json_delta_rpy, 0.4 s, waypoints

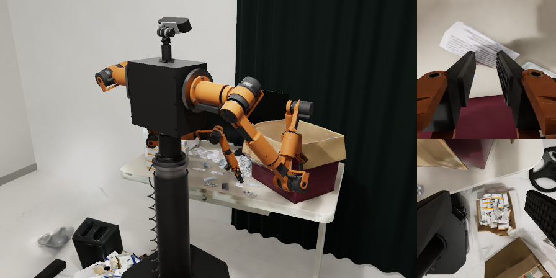R 374 -404 215, 25 1 -97, -1 -100 -1, 73. L 464 -53 21, 35 -21 -91, 51 86 0, 23. Camera -1033 -1088 918, 72 61 -34, 64 -76 0

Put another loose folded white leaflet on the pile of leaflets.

{"left": {"position": {"x": 1.1, "y": -2.0, "z": -0.2}, "rotation": {"roll": -0.2, "pitch": -0.1, "yaw": -0.2}, "grip": 0.35}}
